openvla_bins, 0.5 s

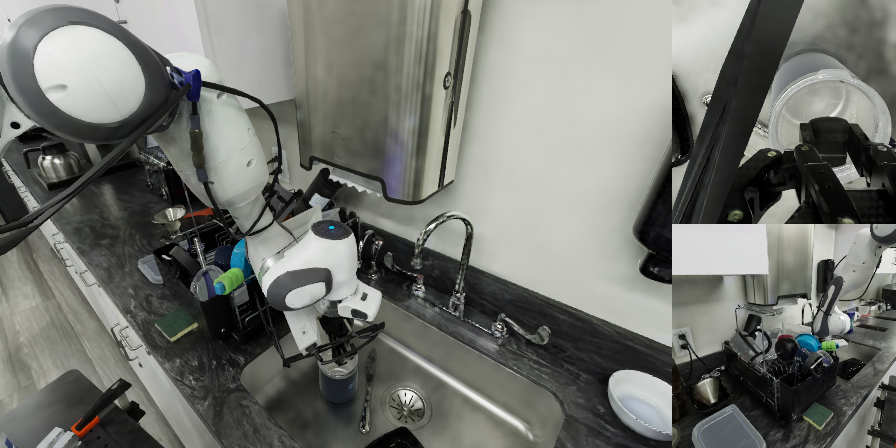R 7 294 775, 4 84 55, -39 -49 78, 30. Camera 618, -3 -86 -50

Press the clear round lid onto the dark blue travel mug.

128 128 128 128 128 129 1
